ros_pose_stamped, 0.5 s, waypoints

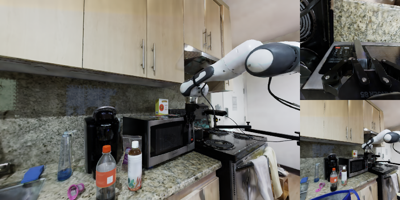R 516 -463 222, 10 -5 -99, 39 92 -1, 28. Camera 367 429 373, 47 -88 5, -88 -47 0
pose: {position: {x: 0.5162, y: -0.4629, z: 0.2224}, orientation: {x: 0.199, y: 0.978, z: -0.016, w: 0.054}}
gripper: {position: 0.0282}

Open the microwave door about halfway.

pose: {position: {x: 0.4835, y: -0.4386, z: 0.2214}, orientation: {x: 0.256, y: 0.965, z: -0.018, w: 0.054}}
gripper: {position: 0.0001}
